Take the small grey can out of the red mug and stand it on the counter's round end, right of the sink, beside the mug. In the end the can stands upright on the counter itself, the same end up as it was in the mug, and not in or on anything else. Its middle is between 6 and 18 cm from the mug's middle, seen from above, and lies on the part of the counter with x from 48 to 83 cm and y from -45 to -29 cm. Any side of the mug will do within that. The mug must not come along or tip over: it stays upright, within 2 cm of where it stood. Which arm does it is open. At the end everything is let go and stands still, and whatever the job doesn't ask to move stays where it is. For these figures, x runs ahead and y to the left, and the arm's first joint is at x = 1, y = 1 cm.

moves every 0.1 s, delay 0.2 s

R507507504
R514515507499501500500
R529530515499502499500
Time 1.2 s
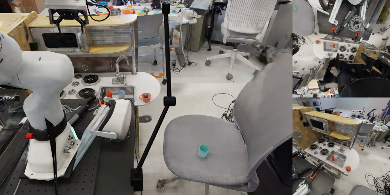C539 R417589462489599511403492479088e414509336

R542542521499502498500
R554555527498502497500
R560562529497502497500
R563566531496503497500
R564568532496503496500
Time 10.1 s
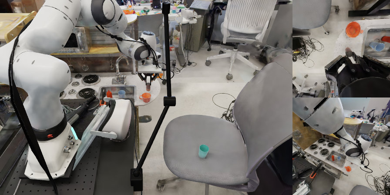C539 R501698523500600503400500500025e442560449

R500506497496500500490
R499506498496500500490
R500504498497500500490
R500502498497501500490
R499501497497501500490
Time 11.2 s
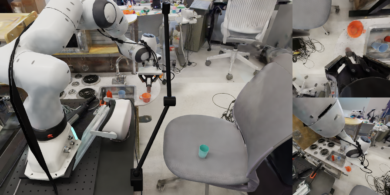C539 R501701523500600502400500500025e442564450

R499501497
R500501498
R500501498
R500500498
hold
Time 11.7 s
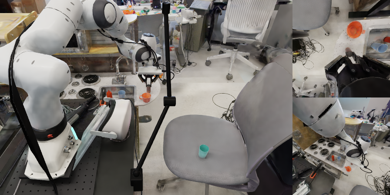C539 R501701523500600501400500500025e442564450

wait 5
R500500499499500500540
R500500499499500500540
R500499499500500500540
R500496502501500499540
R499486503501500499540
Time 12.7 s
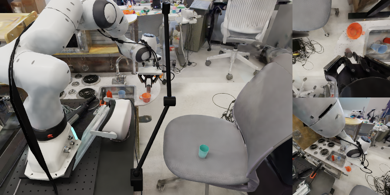C539 R501701522499600499400499500037e442564450

R498478502501500499538
R496466498501500500529
R493457494501500500520
R490452489501500501512
R487452486
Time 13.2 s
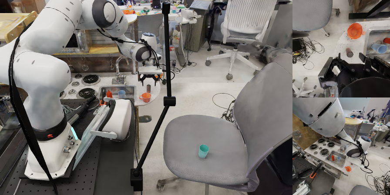C539 R502699522500600499400500500080e442562450

R486459485
R486466486
R488476488
R490483491
R492487493
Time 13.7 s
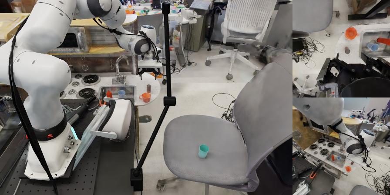C539 R501688520500600500400500501087e440552447

R494489495
R495489496
R495489497
R495489498
R496492499
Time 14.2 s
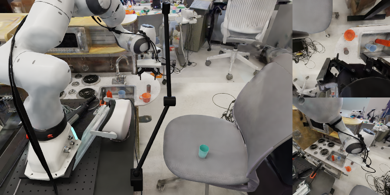C539 R499687518500600499400500501087e439550447

R498495499
hold
R501502500
R501503501
R502503502
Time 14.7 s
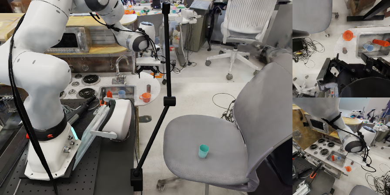C539 R498683517499600500400499500087e439547445

R502502502
R502502503
R502502503
R502502503
R502502503
R502502503
R502502503
R502502502
R501502502
R501502502
R501502502
R501501501
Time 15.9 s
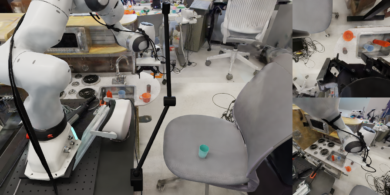C539 R498684517499600500400499500087e439547446

hold
hold
hold
hold
hold
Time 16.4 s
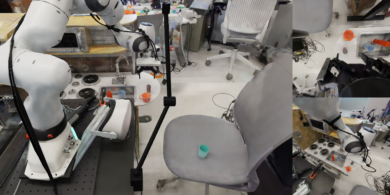C539 R498684518500600500400500500087e439547446

done
